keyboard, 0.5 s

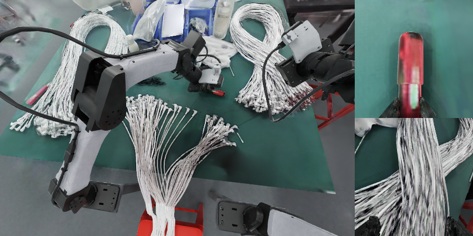R 299 340 317, 3 63 77, 79 -49 37, 51. L 105 507 336, 66 74 -12, -34 15 -93, 15. Camera 522, -5 92 39, 100 6 0

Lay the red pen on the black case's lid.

L> d1 r120 w9 i7 q1 l6 x15
